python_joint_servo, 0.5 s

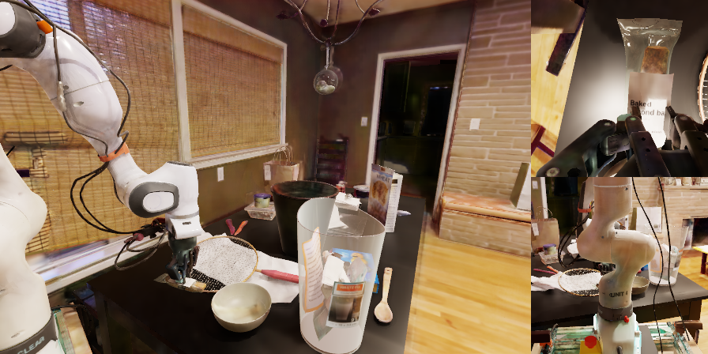R joints -22 -8 25 -165 8 155 57, 343 8 93, -4 1 -100, 87 49 -3, 25. Camera 39 -619 553, 69 69 -22, 70 -71 0
arm.servo_j([-0.390, -0.147, 0.438, -2.874, 0.134, 2.700, 1.003])
arm.gripper.move(0.025)

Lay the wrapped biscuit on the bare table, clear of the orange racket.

arm.servo_j([-0.429, 0.150, 0.370, -2.902, -0.579, 3.022, 1.679])
arm.gripper.move(0.000)
